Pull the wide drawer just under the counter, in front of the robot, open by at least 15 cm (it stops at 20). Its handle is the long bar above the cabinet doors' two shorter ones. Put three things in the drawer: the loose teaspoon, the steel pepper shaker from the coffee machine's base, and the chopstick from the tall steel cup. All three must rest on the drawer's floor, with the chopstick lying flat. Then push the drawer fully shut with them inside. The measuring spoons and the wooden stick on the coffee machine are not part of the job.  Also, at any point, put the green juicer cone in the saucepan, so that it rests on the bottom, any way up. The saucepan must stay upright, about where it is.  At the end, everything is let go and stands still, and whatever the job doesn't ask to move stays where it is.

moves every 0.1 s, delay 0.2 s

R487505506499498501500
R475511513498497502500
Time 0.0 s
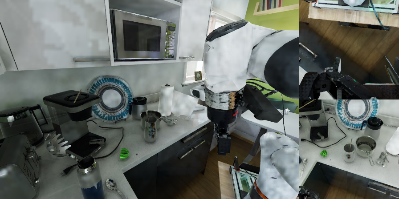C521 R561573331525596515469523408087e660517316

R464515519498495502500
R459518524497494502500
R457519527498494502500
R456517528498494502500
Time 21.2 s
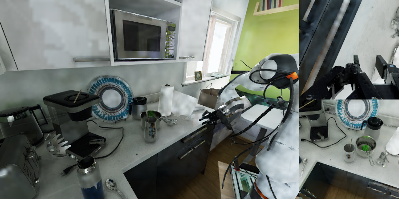C521 R608634464431565532439424524033e630513358

R540533510496512511500
R539532511496512511500
R536530510496511510500
R529525507497509508500
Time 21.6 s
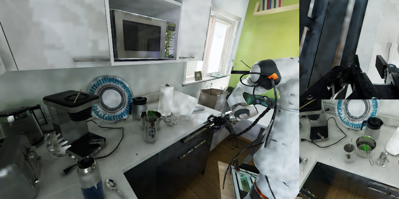C521 R620642467429558540453418534033e631517368

R519523507497506506500
R510521508498505505500
R505519508498504504500
R502518506498503503500
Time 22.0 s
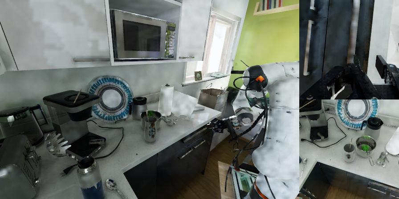C521 R626648471428553545462416539033e631522377

R502516504498503502500
R502514503499502502500
R502512502499502503500
R503511502499502503500
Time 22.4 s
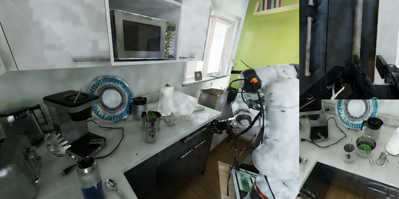C521 R626652473428552546465416541033e631525382

R504511501499503503500
R503509500
R502507498
R502505496
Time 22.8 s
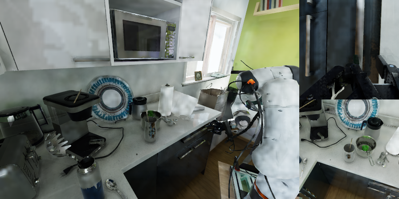C521 R627655475428551547468415542033e631527384

R502503496
R502502495
R502502496
R501502496
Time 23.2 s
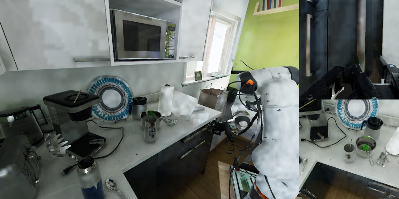C521 R627655475428550548468415542033e631527385

R500501496
R499501496
R498500497
R499499498
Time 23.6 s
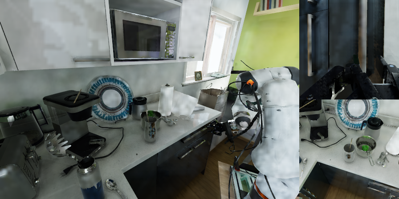C521 R628656475428550548469415543033e632527385

hold
hold
hold
hold
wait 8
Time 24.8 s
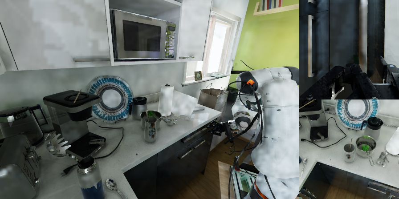C521 R627656474428550548469415543033e632527385

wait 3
R491509505
R481518511
R479519512
R481521513
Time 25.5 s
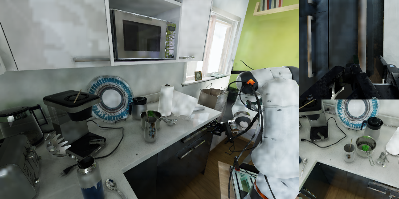C521 R626656474427550548469415542033e631527385

R489519513
R495517514
R498514513
R499513513
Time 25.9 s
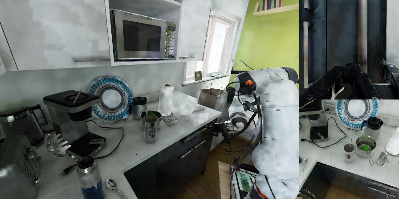C521 R620658475426549547470415542033e630529387

R499512512
R499512511
R499512510
R500512510
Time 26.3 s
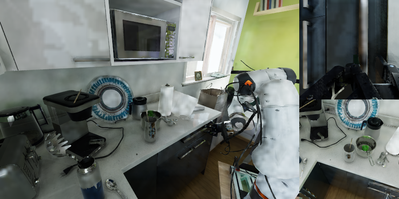C521 R620658476427549547470414542033e630529387

R499511508
R500508506
R500505504500500499466
R501501502500500499466
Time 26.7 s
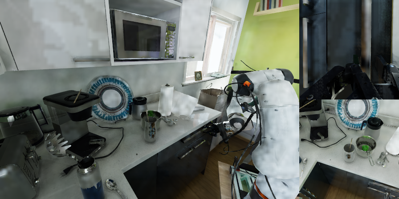C521 R620661478428550548469415543033e629531389

R501498500500500500469
R501498498500500500479
R502500497499500500483
R502500497499500500483
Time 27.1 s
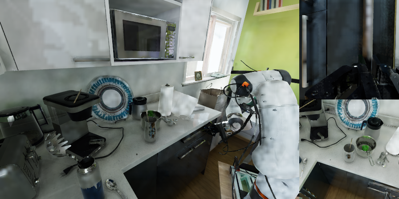C521 R620661479428550548469415542016e629531390

R502500497499500500483
R502500497
R502500497
R502500497
R502500497
R503500495
R505500493
R510500485
R516500478
R525500466
R534500454
R539500447
R542500442
R543500441
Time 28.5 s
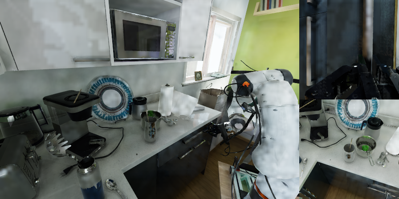C521 R624661474427550548469415542016e630530388

R541500444
R540500446
R539500447
R537500449
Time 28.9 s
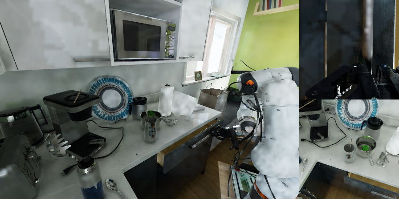C521 R633661461427550547469415542016e635528385

R537500450
R535500452
R532500456
R528500461
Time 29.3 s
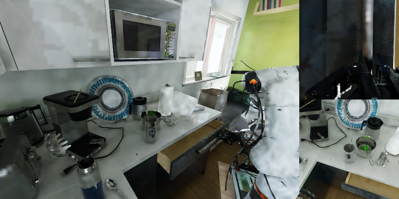C521 R642661450427550547469415542016e639526383

R522499470
R518499475
R516499478
R513499481
